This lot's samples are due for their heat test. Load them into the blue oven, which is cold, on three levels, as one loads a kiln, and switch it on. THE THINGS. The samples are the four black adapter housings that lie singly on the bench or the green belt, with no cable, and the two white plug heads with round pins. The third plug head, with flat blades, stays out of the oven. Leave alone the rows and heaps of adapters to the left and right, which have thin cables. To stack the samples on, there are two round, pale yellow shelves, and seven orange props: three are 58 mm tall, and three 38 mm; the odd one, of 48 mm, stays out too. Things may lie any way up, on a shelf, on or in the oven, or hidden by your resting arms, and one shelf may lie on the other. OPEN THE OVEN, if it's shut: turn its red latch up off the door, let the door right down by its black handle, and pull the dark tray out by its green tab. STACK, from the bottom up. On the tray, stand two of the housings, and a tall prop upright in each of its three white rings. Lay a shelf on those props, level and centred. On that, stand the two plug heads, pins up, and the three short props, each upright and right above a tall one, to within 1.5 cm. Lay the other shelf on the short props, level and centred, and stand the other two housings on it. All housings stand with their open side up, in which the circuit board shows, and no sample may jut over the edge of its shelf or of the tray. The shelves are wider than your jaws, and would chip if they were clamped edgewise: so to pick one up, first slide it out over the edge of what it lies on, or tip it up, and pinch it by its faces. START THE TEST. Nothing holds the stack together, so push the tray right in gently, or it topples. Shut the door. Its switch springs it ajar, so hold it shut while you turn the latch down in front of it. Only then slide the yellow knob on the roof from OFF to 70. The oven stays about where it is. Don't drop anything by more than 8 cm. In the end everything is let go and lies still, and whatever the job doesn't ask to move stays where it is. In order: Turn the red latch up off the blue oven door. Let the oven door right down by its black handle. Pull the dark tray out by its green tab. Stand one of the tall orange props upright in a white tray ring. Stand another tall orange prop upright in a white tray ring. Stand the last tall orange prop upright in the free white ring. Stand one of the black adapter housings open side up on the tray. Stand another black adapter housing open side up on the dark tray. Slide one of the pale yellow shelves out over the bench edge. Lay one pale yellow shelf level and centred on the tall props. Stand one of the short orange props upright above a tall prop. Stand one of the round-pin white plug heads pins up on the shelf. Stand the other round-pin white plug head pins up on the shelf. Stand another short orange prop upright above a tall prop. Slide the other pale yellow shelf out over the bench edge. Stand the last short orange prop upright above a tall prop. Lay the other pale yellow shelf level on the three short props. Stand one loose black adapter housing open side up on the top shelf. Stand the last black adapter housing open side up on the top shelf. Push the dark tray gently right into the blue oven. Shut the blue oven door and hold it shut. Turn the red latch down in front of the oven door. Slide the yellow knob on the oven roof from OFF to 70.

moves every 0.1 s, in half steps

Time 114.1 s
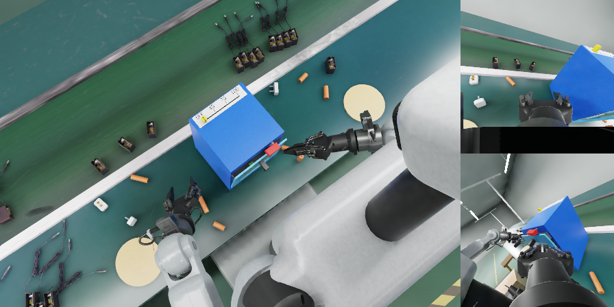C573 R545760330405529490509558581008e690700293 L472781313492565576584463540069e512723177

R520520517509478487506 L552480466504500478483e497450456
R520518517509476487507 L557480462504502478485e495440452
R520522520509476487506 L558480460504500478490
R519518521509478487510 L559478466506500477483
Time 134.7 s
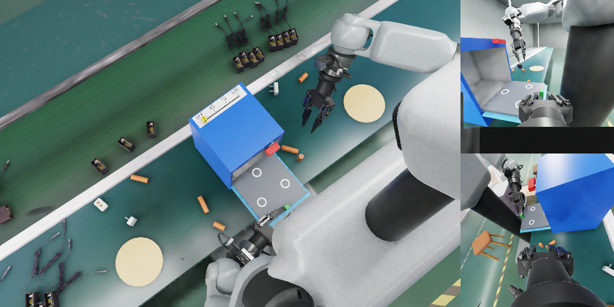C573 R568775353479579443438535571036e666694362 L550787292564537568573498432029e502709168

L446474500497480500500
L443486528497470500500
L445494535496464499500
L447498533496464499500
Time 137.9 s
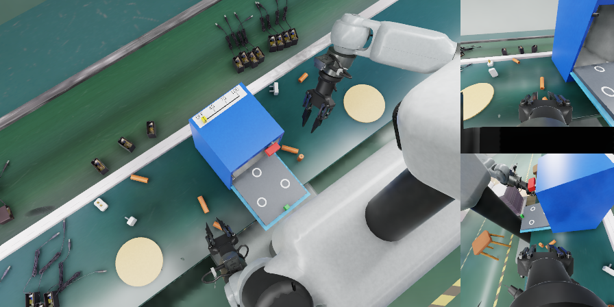C573 R568775353479579443438535571036e666694362 L492804287466563569589498546034e541707166

hold
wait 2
L491512516
L482518532
L483514530
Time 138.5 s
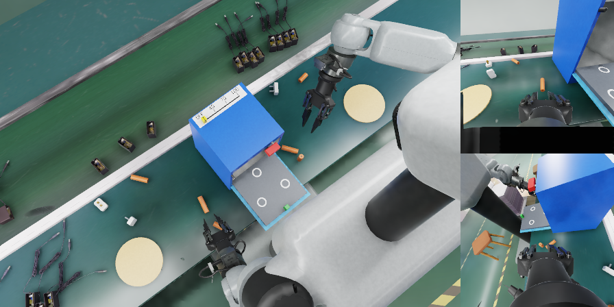C573 R568775353479579443438535571036e666694362 L490806291466563569589499545034e540711168

L489514522
L493516520
L490512520e482522512
L493510517e481516509
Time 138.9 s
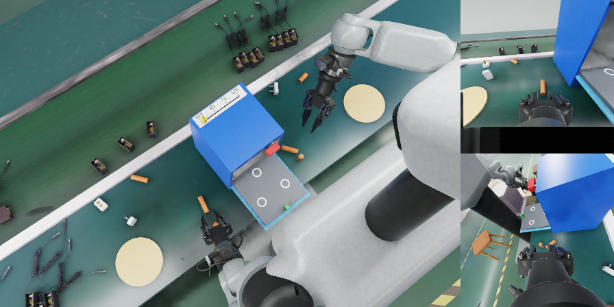C573 R568775353479579443438535571036e666694362 L488809295466563569589498546034e538716171

L496508509
L497508508
L496508509
L493508513
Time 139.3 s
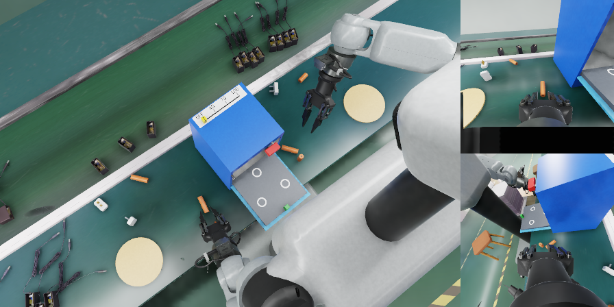C573 R568775353479579443438535571036e666694362 L487810297466563569589499545034e536718172

L496508512
L498506506
L502502501498502499472
L502502501498502499472
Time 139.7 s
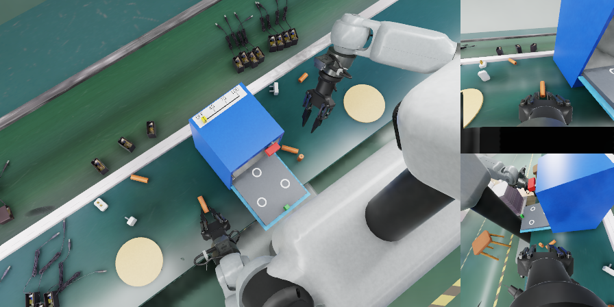C573 R568775353479579443438535571036e666694363 L487811298466564569589499545021e535719173

L499500502500500500481
L499498502500500500492
L500498500500500500492
L500498500500500500492
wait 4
R500504497505486504500 L503476500501498496490
R498510496511472508500 L506450499500494493490
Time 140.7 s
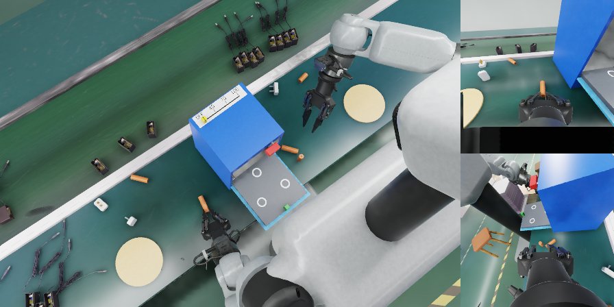C573 R569776354482581444433532567036e665694363 L487808298467565568589497546016e536718173

R492510494513466509500 L512446504502486484490
R490510493512464511500e476494522 L521460505501480474490
R489510492512464511500e478486524 L524472505503478472490
R492510497513466509500 L521476505503476472490e518500506
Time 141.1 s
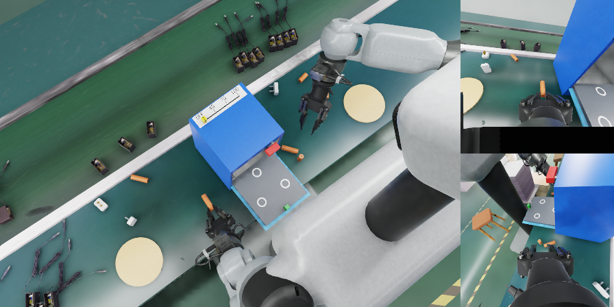C573 R568779353490585448417521551036e661694366 L492802298470570564579481558016e544717173

R490508497515466511500 L520482502501476471490e506502505
R490510493512464511500 L523480506501478474490
R491510491512464511500e482488519 L520478510503476472490
R493510493513466509500e482482522 L517480507503474472490e519508514
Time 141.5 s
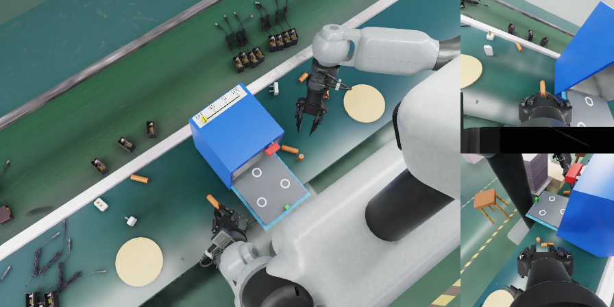C573 R567782352496589454405511530036e657695369 L497799299475576560562465570016e550718176

R495508496513466509500 L511478505501474474490e506508509
R492508497513466509500 L516478509501476474490
R490512493512464511500 L516478512504476474490
R490510490512464511500e484486516 L511478508503474475490e523508519
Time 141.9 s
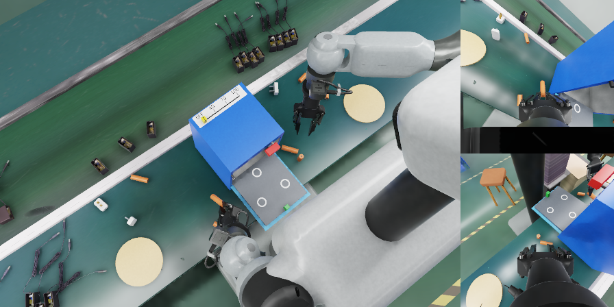C573 R566784352500592462400502506036e655694371 L501795300480580556540454579016e556720181

R491510491513466509500e486480517 L512480504501474474490e512508514
R494508495513464509500 L513478509503476475490
R492510494512464511500 L511480508503474475490
R491512491512466511500 L510478507503472475490e518508520
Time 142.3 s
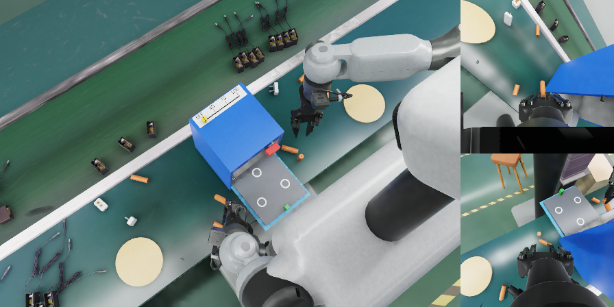C573 R565787352502596471402496481036e653692373 L505791301486583554514447584016e562721186

R493510490512466511500e490488510 L513478507501472474490e500508510
R493510490512464511500e489484512 L515478506500476476490
R495510494513464509500 L515476511503474475490
R495510494513466509500 L510478507503472475490e490508503
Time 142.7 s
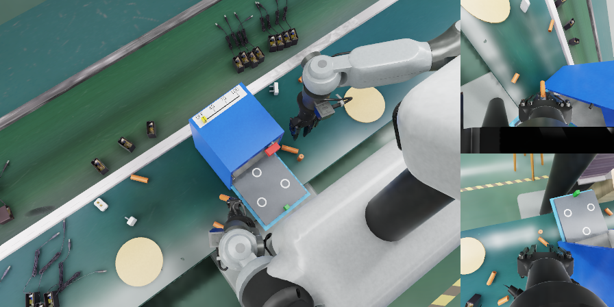C573 R563789352501598481410492457036e651691374 L508787302492585553487447584016e564722189

R493510490510466510500 L510480507501474474490e481510496
R494512488510466510500 L513480507501476474490
R495514486511466508500e495492506 L513478509501476474490
R496512485511464508500e495490506 L513478507501474474490e488508499
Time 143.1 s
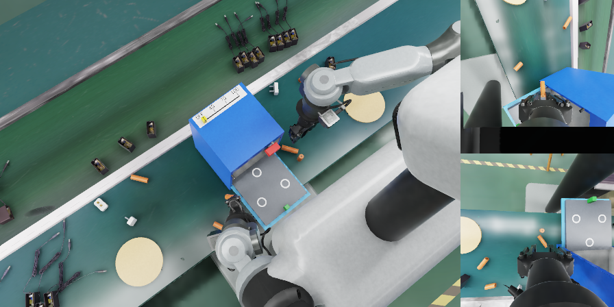C573 R562792351498599490424492436036e651691375 L512783303500585553461451578016e563724190

R494510491512464511500 L511478508500474476490e482506494
R494510491512466511500 L514480505500476476490
R501512488511466508500 L516478512501476474490
R501514486510466507500 L515478511500474473490e489508502
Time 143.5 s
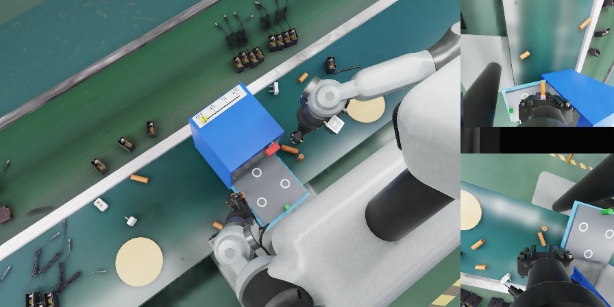C573 R560794351492600498443494418036e651690374 L515779304507584553439461569016e563725191

R499514487510466507500 L515478513501476471490e482510497
R499514487511466508500e502486504 L518480513500478473490
R502514487511466508500e501480506 L515480513500476473490
R501512491511466508500 L519476518501476471490e487508501
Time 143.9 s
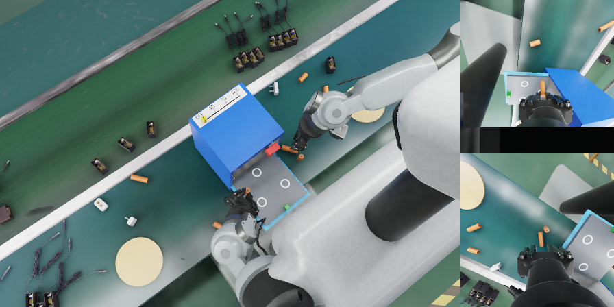C573 R559797349485599504466499406036e652689375 L519775307515582555421477556016e561727193

R501506496506480505500 L519480521498478472490e479514502
R504502495 L523482526498480472490
R502500497e488478513 L529488545500482476490
R502500497e484474516 L530496558501486478490e471532526
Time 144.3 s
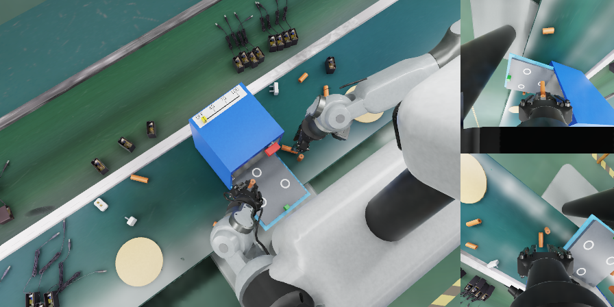C573 R559798349484599505471500404036e652687375 L524771314522579558410493544016e559731196

R499496502 L527500554500492483490e460532521
R496496499 L516516536499496492490
R501500496 L512526524
R502502497e482476514 L512528518500498497490e464508489
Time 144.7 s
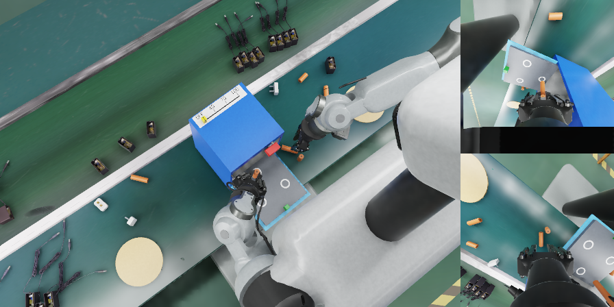C573 R559797348483598505471500404036e651685376 L527774321525577559409498541016e554735199

Re480472518 L508522516e448510483
R499498504 L506522509498502499490
L506518509
L504516508e458506490
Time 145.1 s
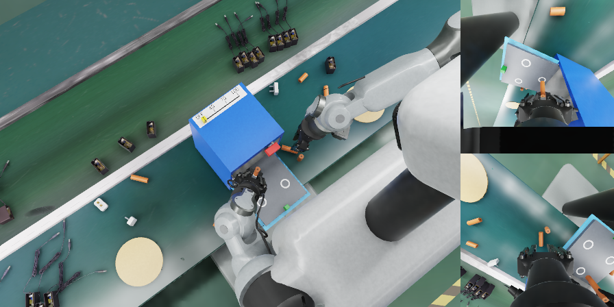C573 R559797349483598505471500404036e649683378 L528777324525577559409499540016e548737197

Re482476514 L506514509500500497490e452506485
Re479472515 L505516506
R499498504 L505512506
L502508504
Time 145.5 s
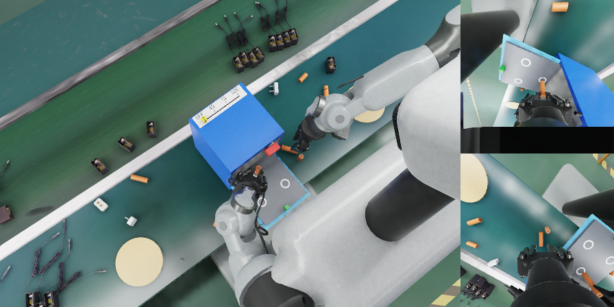C573 R559797349483598505471500404036e647680380 L529779325526577558409500541016e543737196

L500504503e485502497
Le486500495
hold
hold
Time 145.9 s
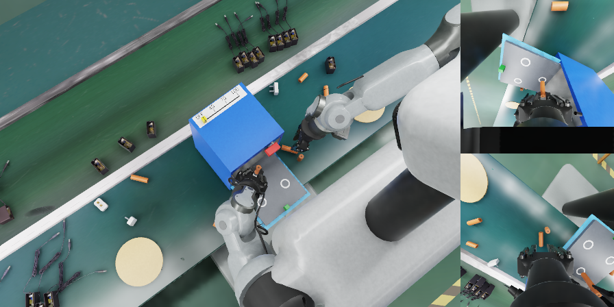C573 R559797349483598505471500404036e646680380 L529779325526577559409500541016e541738196

hold
hold
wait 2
L500506500
L498512499
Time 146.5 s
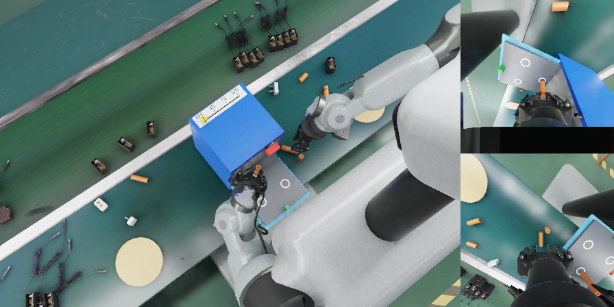C573 R559797349483598505471500404036e646679380 L529780325526577558409500541016e541738196

L501514498
L501514498
L498512499e483498490
L498506499500498500514e481498492
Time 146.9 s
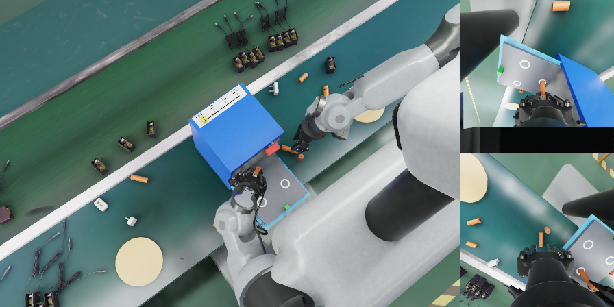C573 R559797349483598505471500404036e646679380 L529783325526577559409500540016e540737195

L500504497500500500510
L501502498498500499508
hold
hold
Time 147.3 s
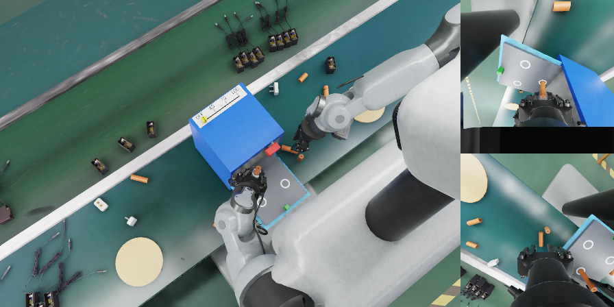C573 R559797349483598505471500404036e646680380 L529783325526577558408501540025e539737194

hold
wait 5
R501524498 L496484492
R504544498 L492470487
R508538496 L491474491
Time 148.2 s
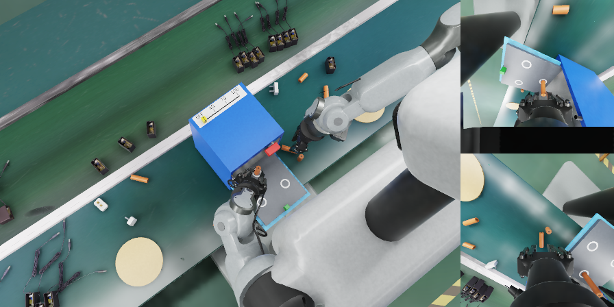C573 R558801349483598506471500404036e645681380 L529780324527577558409501541025e538737194

R506530495 L491474491
R502526497e479498509 L494470488
R505526496e477494511 L491468489
R503518502 L493474493
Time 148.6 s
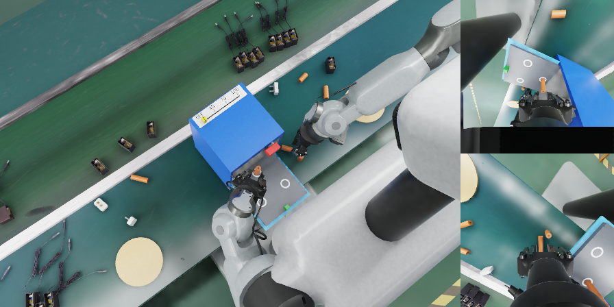C573 R559807348483598505471500404036e641682382 L528775321527577558409501541025e537736192

R500514503 L493478493
R502510501 L495484496
R501512498 L497492498
R501516498e484496506 L497496500
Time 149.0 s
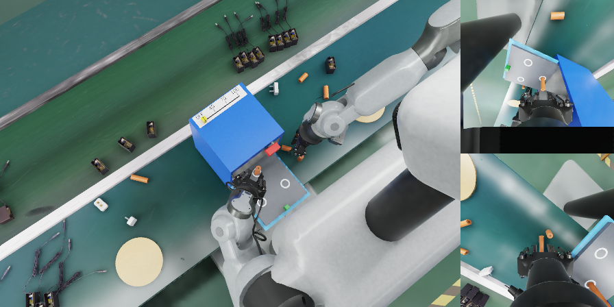C573 R559809348483598505471500404036e640682382 L527773320527577558409501541025e536736191

R504518498e483496507
R504516501
R500510503
R500504500498498499472
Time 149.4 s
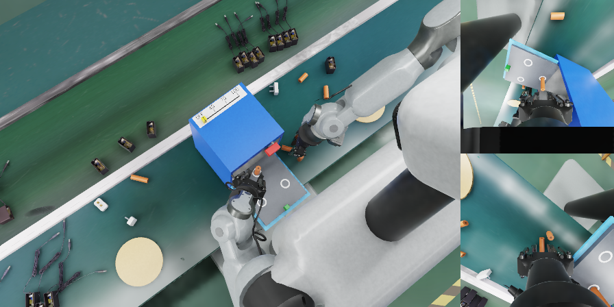C573 R559811348483598505471500404032e638682383 L527773320527577558409501541025e536736191

R501502498498498499472
R502500501500500500480
R502500501500500500493
R502500501500500500493
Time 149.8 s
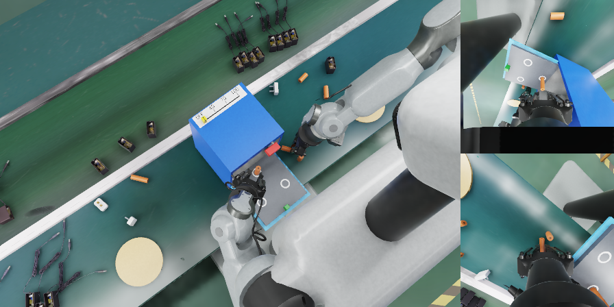C573 R560811348483599504471499404016e638682383 L527773321526577558409501540025e536735191

R502500501500500500493
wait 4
R500488500 L482510477501504508500
R500476500 L463520456502510514500
R497468500 L455528443500512517500
R496478502 L470518466499506512500
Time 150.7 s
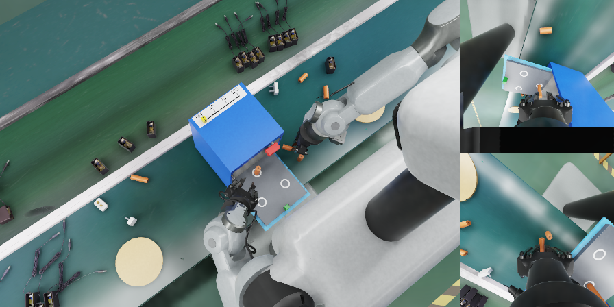C573 R560808348484599504472499404016e639680383 L520776313523578558412492546025e533730184

R503462500500504497490 L472516470499508512500
R512440494496506495490e516462499 L461518465502514518500
R504434495497506498490e517458500 L456522461502514518500
R518440496494512491490 L463518476500514520500
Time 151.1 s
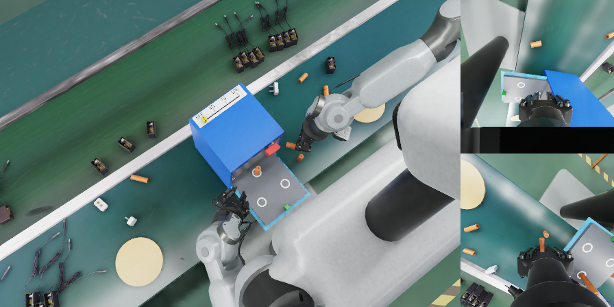C573 R563798346489599501467497406016e642674382 L513778307519580557418481554025e529726178

R532442486488518486490 L462514488500516524500
R523452489490514490490 L474508496500514517500
R525452489489516487490 L473504507499516519500
R536448481484522484490e510458497 L467504515499520526500
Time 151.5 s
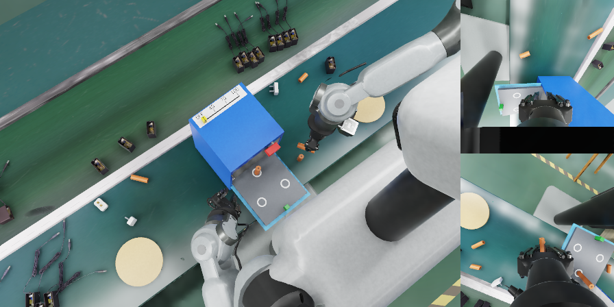C573 R570788342499600492455492411016e646669381 L506779307512583555428469562025e521726178

R519462491490514490490e503462500 L481502513502514518500e473510510
R519470494491514489490 L483500517500514517500e473514517
R529470477483520483490 L474500526499520526500
R527474473481524482490 L468494538498524530505
